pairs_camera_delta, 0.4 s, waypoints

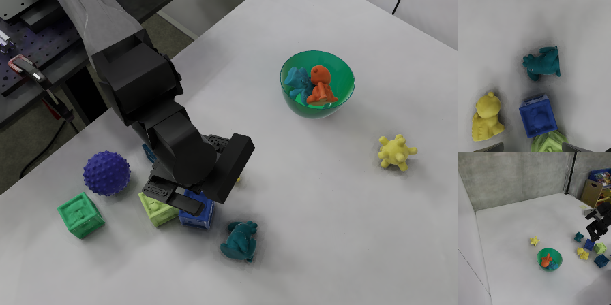R -73 52 638, 31 57 76, -47 79 -40, 74. Camera 701, 0 -46 -89

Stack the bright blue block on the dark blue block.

position x=+15 y=+26 z=+11 rotation rx=-2.4 ry=-4.2 rz=-17.2
